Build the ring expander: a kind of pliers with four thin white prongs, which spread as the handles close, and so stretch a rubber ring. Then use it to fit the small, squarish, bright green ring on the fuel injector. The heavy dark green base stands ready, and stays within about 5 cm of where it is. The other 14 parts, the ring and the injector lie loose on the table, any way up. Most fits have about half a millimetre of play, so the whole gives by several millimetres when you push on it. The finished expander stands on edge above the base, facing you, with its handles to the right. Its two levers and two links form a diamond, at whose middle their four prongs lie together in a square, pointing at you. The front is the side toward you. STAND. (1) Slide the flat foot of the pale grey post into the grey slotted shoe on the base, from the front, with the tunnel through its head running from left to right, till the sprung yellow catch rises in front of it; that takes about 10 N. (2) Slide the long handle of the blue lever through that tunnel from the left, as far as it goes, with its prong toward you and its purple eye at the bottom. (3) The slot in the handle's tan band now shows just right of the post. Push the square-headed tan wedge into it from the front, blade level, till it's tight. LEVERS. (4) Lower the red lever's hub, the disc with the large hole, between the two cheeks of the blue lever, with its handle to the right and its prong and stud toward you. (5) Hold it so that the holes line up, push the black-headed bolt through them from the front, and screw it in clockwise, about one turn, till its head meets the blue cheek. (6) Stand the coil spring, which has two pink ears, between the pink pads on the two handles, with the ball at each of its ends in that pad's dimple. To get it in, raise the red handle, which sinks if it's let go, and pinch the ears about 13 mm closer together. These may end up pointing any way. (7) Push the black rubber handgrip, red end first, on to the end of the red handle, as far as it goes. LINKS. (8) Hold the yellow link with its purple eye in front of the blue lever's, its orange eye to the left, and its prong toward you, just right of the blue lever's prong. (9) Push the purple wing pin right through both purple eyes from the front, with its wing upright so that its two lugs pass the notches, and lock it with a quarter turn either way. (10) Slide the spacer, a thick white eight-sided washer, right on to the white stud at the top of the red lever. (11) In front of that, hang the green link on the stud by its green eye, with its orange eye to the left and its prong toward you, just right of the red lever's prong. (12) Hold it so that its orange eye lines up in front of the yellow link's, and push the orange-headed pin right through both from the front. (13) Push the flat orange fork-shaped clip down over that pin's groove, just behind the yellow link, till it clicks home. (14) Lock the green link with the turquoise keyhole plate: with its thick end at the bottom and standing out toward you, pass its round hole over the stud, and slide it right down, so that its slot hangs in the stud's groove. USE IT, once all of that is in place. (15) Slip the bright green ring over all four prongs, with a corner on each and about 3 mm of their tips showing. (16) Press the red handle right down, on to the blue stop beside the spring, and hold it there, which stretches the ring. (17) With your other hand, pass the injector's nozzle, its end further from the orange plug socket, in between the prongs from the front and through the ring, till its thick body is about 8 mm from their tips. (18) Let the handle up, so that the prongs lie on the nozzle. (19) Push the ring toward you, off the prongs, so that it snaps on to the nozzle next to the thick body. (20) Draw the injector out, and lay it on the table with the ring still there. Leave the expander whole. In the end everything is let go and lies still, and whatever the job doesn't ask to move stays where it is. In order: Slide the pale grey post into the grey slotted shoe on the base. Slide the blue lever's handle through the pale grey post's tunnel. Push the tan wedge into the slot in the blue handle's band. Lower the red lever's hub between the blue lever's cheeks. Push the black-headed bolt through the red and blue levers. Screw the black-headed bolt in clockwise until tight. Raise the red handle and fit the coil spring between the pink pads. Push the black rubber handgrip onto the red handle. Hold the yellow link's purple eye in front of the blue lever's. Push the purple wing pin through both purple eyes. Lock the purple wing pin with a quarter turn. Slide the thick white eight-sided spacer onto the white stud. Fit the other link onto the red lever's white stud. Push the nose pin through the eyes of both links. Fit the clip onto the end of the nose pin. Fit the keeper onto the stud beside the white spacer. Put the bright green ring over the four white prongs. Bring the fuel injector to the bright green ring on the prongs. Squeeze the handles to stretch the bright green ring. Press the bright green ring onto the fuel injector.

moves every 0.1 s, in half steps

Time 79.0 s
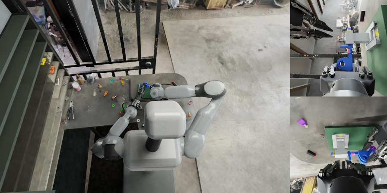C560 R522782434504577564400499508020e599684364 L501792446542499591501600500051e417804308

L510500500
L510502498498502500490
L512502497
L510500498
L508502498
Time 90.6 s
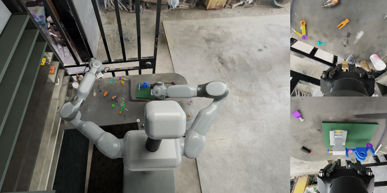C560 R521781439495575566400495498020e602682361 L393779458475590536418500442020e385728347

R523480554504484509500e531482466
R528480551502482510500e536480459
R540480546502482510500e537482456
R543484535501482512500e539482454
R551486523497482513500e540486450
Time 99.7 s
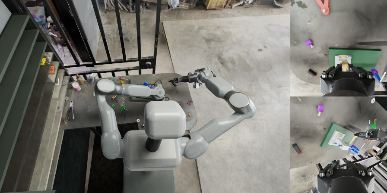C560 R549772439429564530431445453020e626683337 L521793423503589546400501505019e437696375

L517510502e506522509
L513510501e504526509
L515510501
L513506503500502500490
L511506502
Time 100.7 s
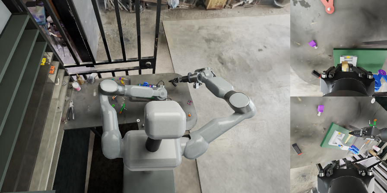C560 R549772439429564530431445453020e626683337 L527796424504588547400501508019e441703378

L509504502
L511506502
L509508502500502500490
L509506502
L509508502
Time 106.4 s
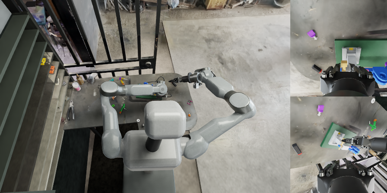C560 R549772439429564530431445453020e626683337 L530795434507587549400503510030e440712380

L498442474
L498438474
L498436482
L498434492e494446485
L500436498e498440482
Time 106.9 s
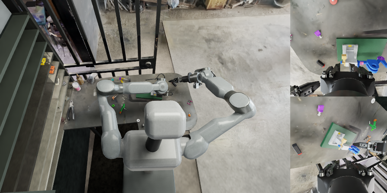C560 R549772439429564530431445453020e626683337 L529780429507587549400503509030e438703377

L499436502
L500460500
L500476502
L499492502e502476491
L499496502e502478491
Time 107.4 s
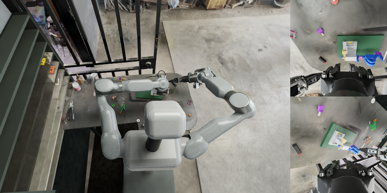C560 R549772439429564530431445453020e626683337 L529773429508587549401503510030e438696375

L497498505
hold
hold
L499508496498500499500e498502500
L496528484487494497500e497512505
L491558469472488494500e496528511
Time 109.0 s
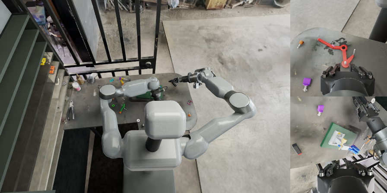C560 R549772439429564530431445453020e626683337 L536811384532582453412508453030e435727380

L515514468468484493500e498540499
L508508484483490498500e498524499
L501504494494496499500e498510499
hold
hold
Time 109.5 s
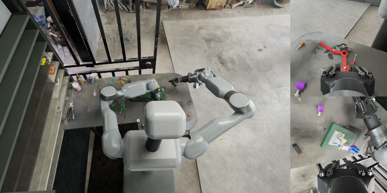C560 R549772439429564530431445453020e626683337 L538812380537576446415504447030e435732380

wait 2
L503510493500500500491
L509518486500500500491
L510524479499500502494
L506516482
L507516486
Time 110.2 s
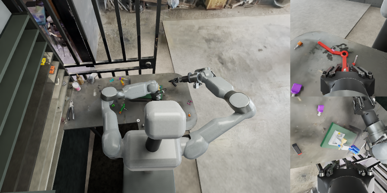C560 R549772439429564530431445453020e626683337 L539816378537576446416503446022e436733380

L509518486e511496504
L510520481e511496504
L505514485
L506512488
L506514488
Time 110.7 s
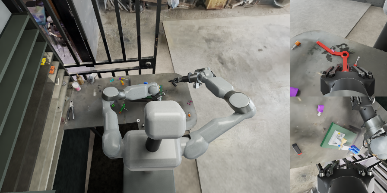C560 R549772439429564530431445453020e626683337 L541820375537576446416503446022e438734381

L504510489
L503504493
hold
L501502498500502500479
L500502498500502500479
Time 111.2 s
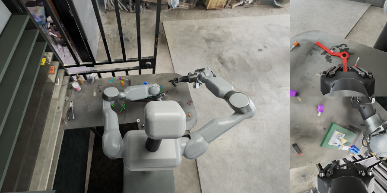C560 R549772439429564530431445453020e626683337 L542820374537575446415503447014e438734381

L500502498500500502488
L500502498500500502487
L500502498500500500487
L498478499
L498454499
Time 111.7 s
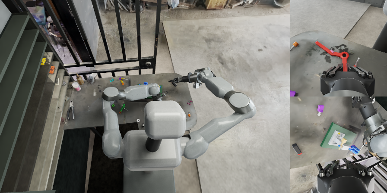C560 R549772439429564530431445453020e626683337 L541820374536576445415502447014e438734381

L502454501
L505470503
L500486500
L500490502
L500494502
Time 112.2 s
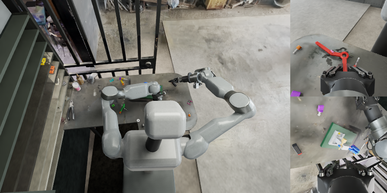C560 R549772439429564530431445453020e626683337 L541814374536576446415502447014e437731381

L502494500
L502494500
L502494501
L500496502
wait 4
L500500502502502500490e500500500
L497502505506502499490e493504497
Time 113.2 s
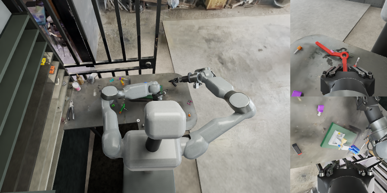C560 R549772439429564530431445453020e626683337 L541813374536576446415503447014e436731381

L491504512511504495490e480510494
L488504519517504494490e469518491
L486504528522504491490e462524488
L487500534526504488490e455526484
L482498545532504488490e450530481
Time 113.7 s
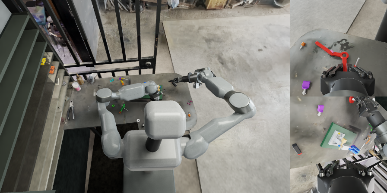C560 R549772439429564530431445453020e626683337 L538814382539582459414517452014e429734378

L480492556536504487490e447532475
L478482565540502487490e442532472
L474474574544500486490e439532467
L470462581548500487490e440532463
L463452587551498490490e441532460
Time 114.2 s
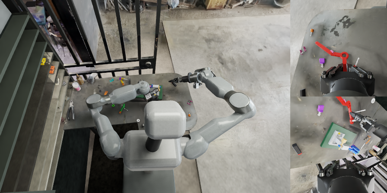C560 R549772439429564530431445453020e626683337 L529808405548588499417545467014e412743369

L457440588553496490490e442528456
L450430586553494492490e444524454
L445424581550494494490e448522455
L445416572549494497490e455518457
L440416567547492499490e457514459
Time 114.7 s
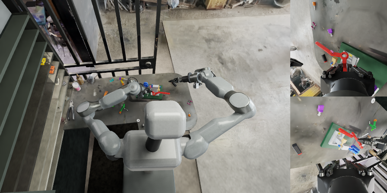C560 R549772439429564530431445453020e626683337 L514788429550576542420559488014e399748358

L445420554543492500490e462512460
L450428540537494500490e469510464
L459438528529496501490e475508471
L468454520521496501490e483506479
L482474510513498501490e491504488
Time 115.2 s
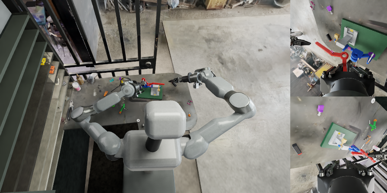C560 R549772439429564530431445453020e626683337 L502772439546562564420560500014e392750351

L493494504e497502495
hold
hold
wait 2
L491504514509498502490e496504493
L473508541524494505490e490512482
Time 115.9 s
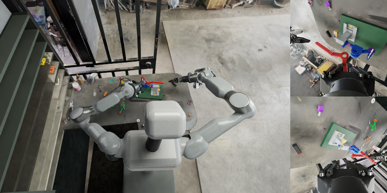C560 R549772439429564530431445453020e626683337 L500771442545557569419559504014e391750350

L468514540524494505490e487514478
L483514516509498504490e493506487
L495506503
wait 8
L500502498
L499504494502500500490
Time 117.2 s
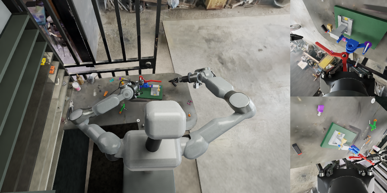C560 R549772439429564530431445453020e626683337 L497773445542552574418557507014e390752347

L501504494
L503508493
L503510497
L503512497
L501514498
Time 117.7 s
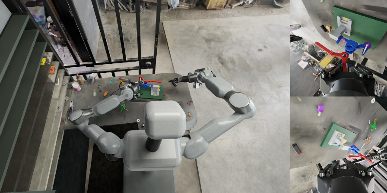C560 R549772439429564530431445453020e626683337 L497774445543552574418557507014e390752347

L501512498
L500512498
L500512498
L500514498
L500514500
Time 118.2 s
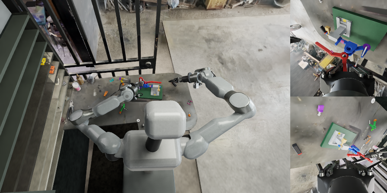C560 R549772439429564530431445453020e626683337 L497776445543552574418557507014e389753346

L500514500
L500512500
L500512498
L500512498
L500514498
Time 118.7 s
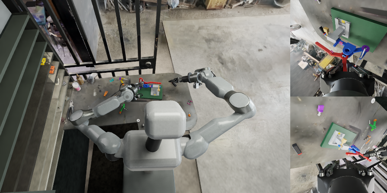C560 R549772439429564530431445453020e626683337 L497779445543552574418557507014e389754346

L502512500
L500514500
L500512500
L501512498
L501512498
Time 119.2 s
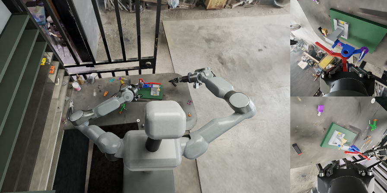C560 R549772439429564530431445453020e626683337 L497781445543552574418557507014e389755345

L501514498
L501514498
L500512498
L500510500
L500506500
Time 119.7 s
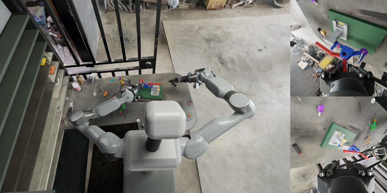C560 R549772439429564530431445453020e626683337 L497783445543552574418557507014e389755345

L500504498
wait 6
R497506497501498498500e499500502
R488528484504490491500e497500507
R475558465508482484500e494502512
R460582444511472479500e492502516
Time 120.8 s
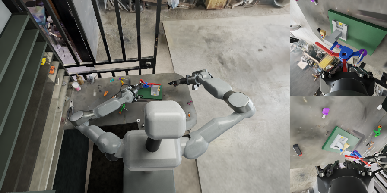C560 R547779436432568528431454444020e626683339 L497783445543552574418557507014e389755345

R447594422515464476500e489502521
R433598407519456477500e487504524
R420594387522448480500e484504526
R412584371523442486500e484506528
R402570354523438493500e484508528
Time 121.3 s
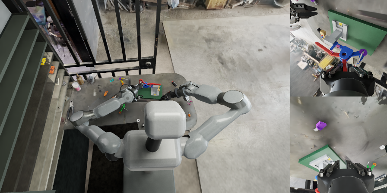C560 R530801411436575516458482411020e623685344 L497783445543552574418557507014e389755345

R399552341522438499500e482508529
R401534330518438508500e484508526
R408516328515442513500e484510526
R423504339511448514500e485508524
R438494356508456515500e488508519
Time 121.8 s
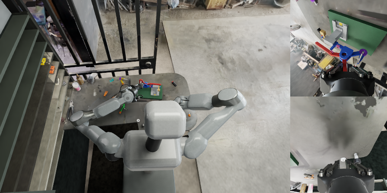C560 R507807372427568493508498400020e619687350 L497783445543552574418557507014e389755345

R456490389503468514500e491506514
R475492430500482508500e494504510
R489498472500492502500e497500505
R496500491
R499500496
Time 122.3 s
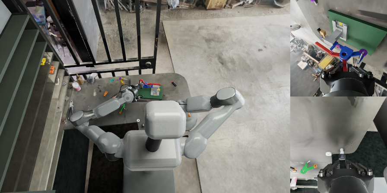C560 R503805360425564485519500402020e618687352 L497783445543552574418557507014e389755345

hold
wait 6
R500500500500500500522
R500500500500500500522
R500500500500500500515
hold
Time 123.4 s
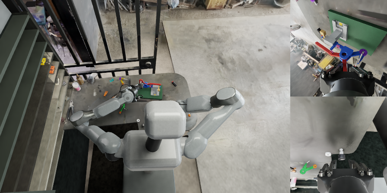C560 R503805360425565485520500402041e618688352 L497783445543552574418557507014e389755345

hold
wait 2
R491508498500502500500
R481516496500504500500 L502500500
R477520491500504498500
R484514492
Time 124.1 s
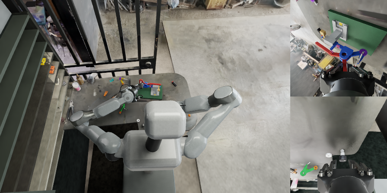C560 R500808359425565487517501401041e616689355 L497783445543552574418557507014e389755345

R484512492500502500500
R481516496500504500500
R481518490
R484514492500502498500
R486512495
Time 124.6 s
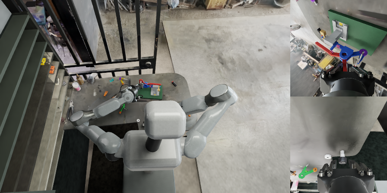C560 R496812359426566490515501401041e612691360 L497783445543552574418557507014e389755345

R486510495
R491508498
R496504501
R499502504
R499502504500502500460
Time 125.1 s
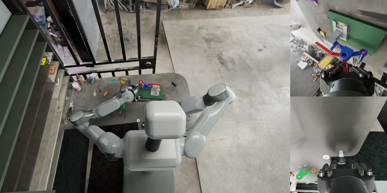C560 R494813358426566489515501401035e611692361 L497783445543552574418557507014e389755345

R499502504500502500460
R500500502500500500471
R500500502500500500475
R500500502500500500475
R500500500500500500475
R500494500
R500488500
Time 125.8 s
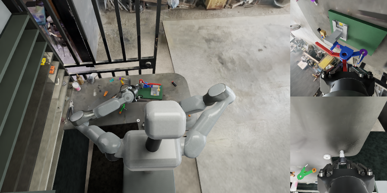C560 R494812358426566490515501401026e611692361 L497783445543552574418557507014e389755345

R500486500
R500486498
R499486496
R499486496
R499488496
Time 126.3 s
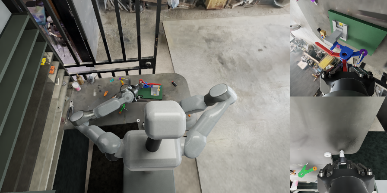C560 R494810359426566490515501401026e612690360 L497783445543552574418557507014e389755345

R497488497
R497488497
R499486496
R499486496
R499490496
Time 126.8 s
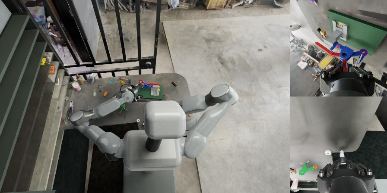C560 R494808359426566490515501401026e612688358 L497783445543552574418557507014e389755345

R499490496
R499490496
R499488496
R499490496
R497494497
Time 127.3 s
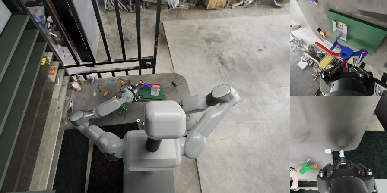C560 R494806359426566490515501401026e613687357 L497783445543552574418557507014e389755345

R497496497
R499498496
R499498496
R499498496
R499498496
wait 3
R502502510506500501490e501498498
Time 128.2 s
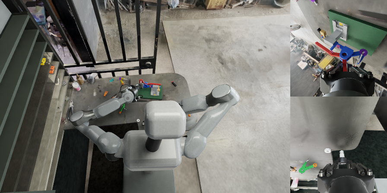C560 R494805359426566490515502401026e613687357 L497783445543552574418557507014e389755345

R507504537522498499490e503496495
R508500568541496499490e504492491
R506488589551494500490e504488489
R504476587554492504490e503488487
R501470574546494506490e504490489
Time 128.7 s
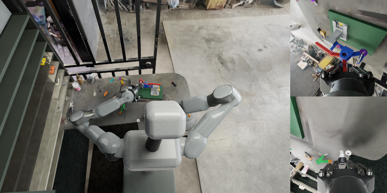C560 R495803377425565513520540411026e614685355 L497783445543552574418557507014e389755345

R498478544530496503490e503494493
R500490516511498502490e501498498
hold
hold
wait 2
R506508515505502497490e493498504
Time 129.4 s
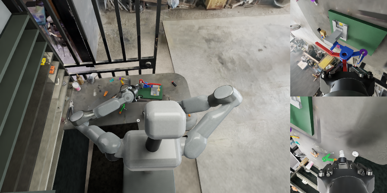C560 R495801381424563518520549415026e613684354 L497783445543552574418557507014e389755345

R521526553521504485490e475490516
R537542598541506472490e451484528
R546536633557504464490e431480539
R539512649571500461490e415478542
R518476648580492465490e405480543
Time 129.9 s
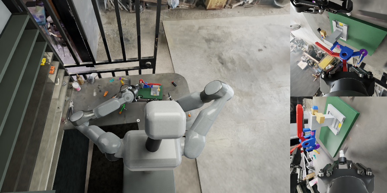C560 R505804413443562553534577446026e600680361 L497783445543552574418557507014e389755345

R487448622580482471490e404484539
R466436590572478475490e413490531
R455440554558478482490e427494523
R464462523535484490490e452496515
R485490506513494495490e479500507
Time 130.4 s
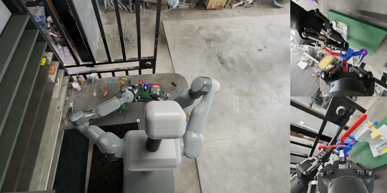C560 R498790431441539571551586495026e584678367 L497783445543552574418557507014e389755345

R496500501
hold
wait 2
R498500500498498500490
R498502500496496499490
R501500506
